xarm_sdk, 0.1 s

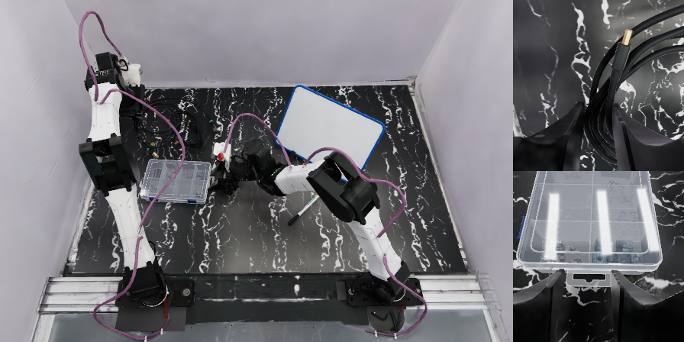R 324 171 43, 6 96 -27, 100 -7 -2, 42. L 541 420 98, 49 -5 -87, -7 -100 1, 27. Camera -182 29 957, 51 0 -86, 0 -100 -1
right.set_servo_cartesian([323.8, 171.4, 43.5, -176.8, -74.2, 83.1])
right.set_gripper_position(402)
left.set_servo_cartesian([541.1, 420.1, 98.4, 179.0, -29.5, -3.5])
left.set_gripper_position(257)

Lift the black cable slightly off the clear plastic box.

right.set_servo_cartesian([306.9, 166.1, 42.3, -174.4, -74.8, 84.9])
right.set_gripper_position(291)
left.set_servo_cartesian([539.0, 420.7, 100.3, 180.1, -28.7, -3.5])
left.set_gripper_position(0)
